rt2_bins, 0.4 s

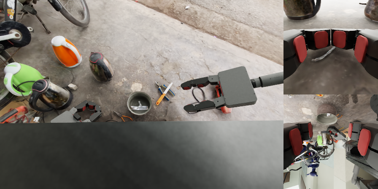R 424 -244 252, 1 85 -53, -100 1 1, 106. L 469 304 20, 73 -56 -40, -63 -78 -5, 1. Base. Camera 139 1 927, 41 -1 -91, -1 -100 0

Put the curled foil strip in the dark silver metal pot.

0 128 128 128 128 128 128 0 141 122 128 128 129 139 255 128 128 128
